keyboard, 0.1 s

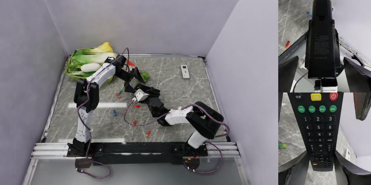R 84 822 520, -32 15 93, 53 -79 31, 48. L 21 782 523, 85 48 -20, 52 -79 31, 90. Camera 953, 2 85 52, 100 -2 0

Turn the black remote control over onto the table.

R> x45
